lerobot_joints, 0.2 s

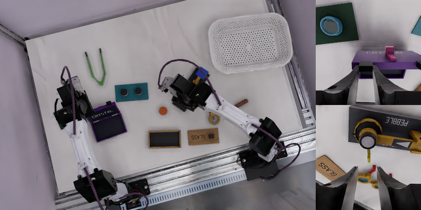R joints 39 115 97 -62 -2 -10, 303 -57 96, 11 13 -99, 76 -65 0, 25. L joints 8 107 91 -59 -1 3, 374 361 120, 26 2 -96, 10 -100 1, 20. Camera 219 108 1322, 8 -2 -100, -26 -97 0
{"right_j1.pos": 39.3, "right_j2.pos": 114.9, "right_j3.pos": 96.9, "right_j4.pos": -61.7, "right_j5.pos": -2.5, "right_j6.pos": -10.1, "right_grip.pos": 29, "left_j1.pos": 7.7, "left_j2.pos": 106.6, "left_j3.pos": 91.0, "left_j4.pos": -59.0, "left_j5.pos": -0.5, "left_j6.pos": 2.6, "left_grip.pos": 24}

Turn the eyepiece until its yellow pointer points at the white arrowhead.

{"right_j1.pos": 39.3, "right_j2.pos": 114.9, "right_j3.pos": 96.9, "right_j4.pos": -61.7, "right_j5.pos": -2.5, "right_j6.pos": -10.1, "right_grip.pos": 28, "left_j1.pos": 7.6, "left_j2.pos": 106.4, "left_j3.pos": 90.9, "left_j4.pos": -59.9, "left_j5.pos": -0.7, "left_j6.pos": 2.1, "left_grip.pos": 19}
